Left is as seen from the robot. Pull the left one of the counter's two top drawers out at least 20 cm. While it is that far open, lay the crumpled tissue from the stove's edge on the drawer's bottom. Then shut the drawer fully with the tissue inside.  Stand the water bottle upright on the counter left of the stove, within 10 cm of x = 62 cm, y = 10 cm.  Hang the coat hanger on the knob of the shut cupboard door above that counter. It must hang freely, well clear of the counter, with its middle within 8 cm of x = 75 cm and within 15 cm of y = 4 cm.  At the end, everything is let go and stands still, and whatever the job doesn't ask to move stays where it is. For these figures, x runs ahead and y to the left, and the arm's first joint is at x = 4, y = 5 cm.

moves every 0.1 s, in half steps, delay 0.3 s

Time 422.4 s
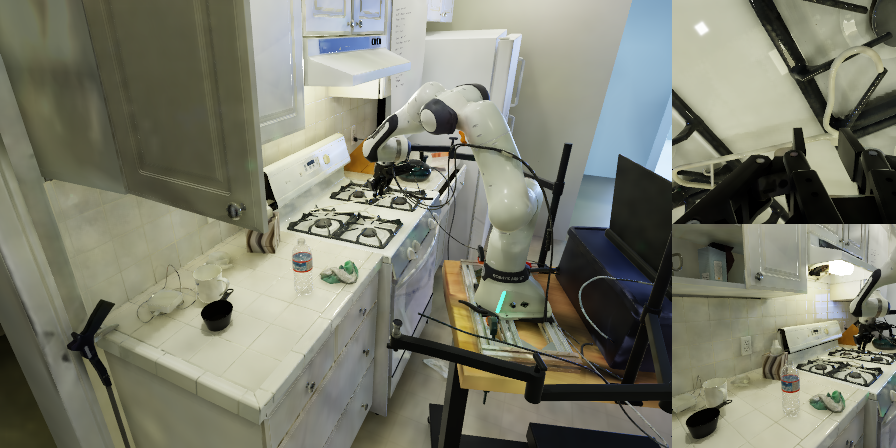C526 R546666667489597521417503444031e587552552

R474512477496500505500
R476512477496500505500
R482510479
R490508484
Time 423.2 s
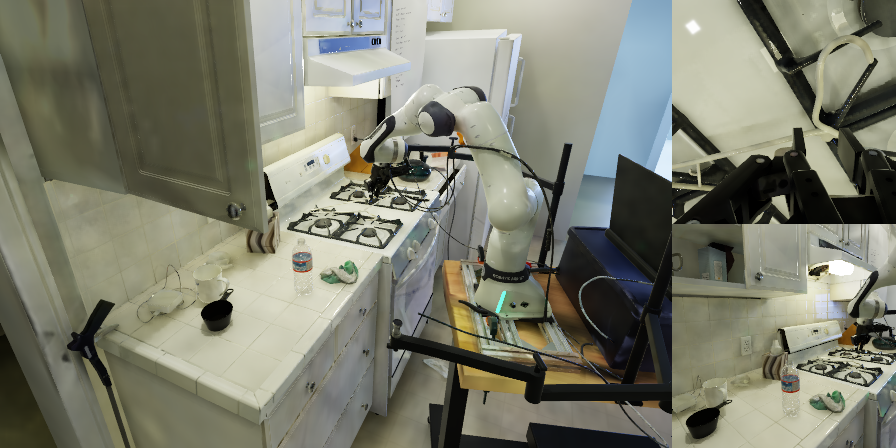C526 R541668666487597520417500444031e586553554

R501498496
R501496498
R501496498
R500496500
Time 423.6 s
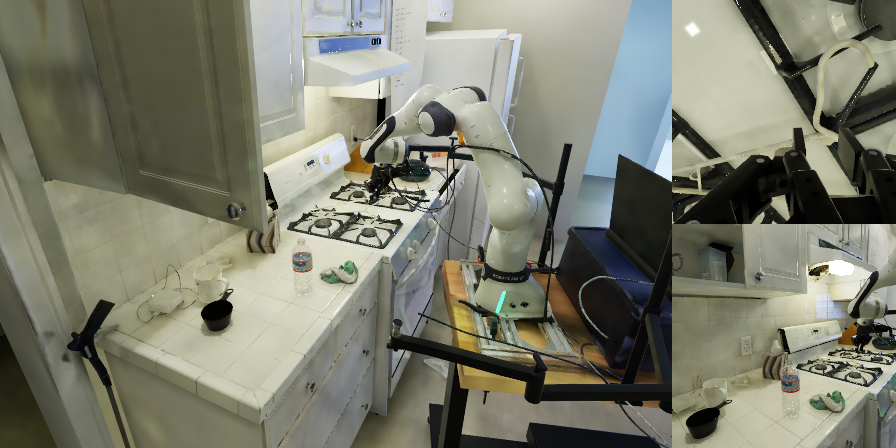C526 R542668666487597520417500445031e586553554

R500496500
R499496497
R499496497
hold
hold
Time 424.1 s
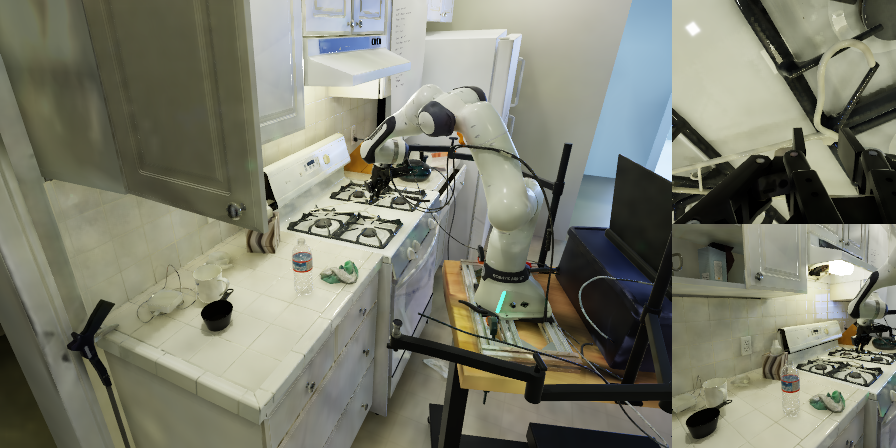C526 R542668666487597520417500445031e586553554

hold
hold
hold
R492522504
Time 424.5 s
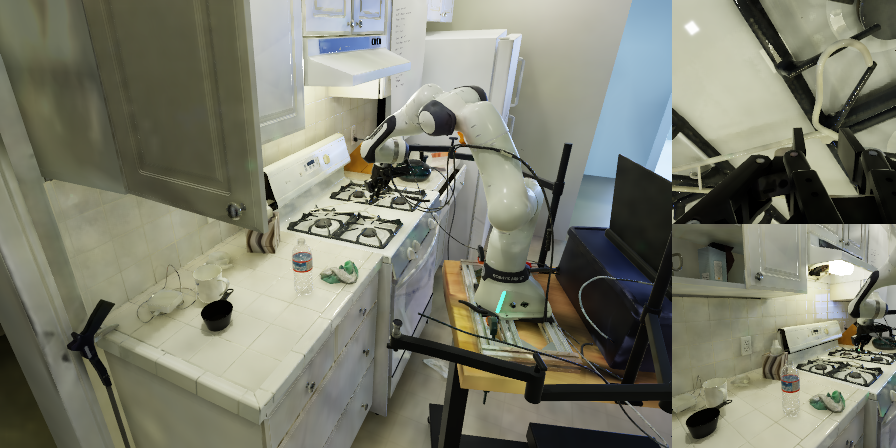C526 R542668666487597520417500445031e586553554

R484542510500498500500
R474574517500496500500
R464602526
R467608536501496498500
R471602543
R477586545
R480572542
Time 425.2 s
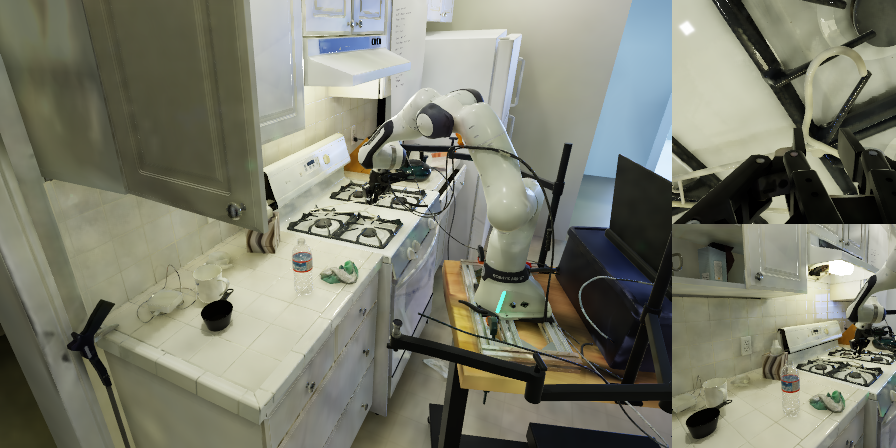C526 R539675664486597519417499444031e584556556

R484548537
R488530532
R489518526
R491512522
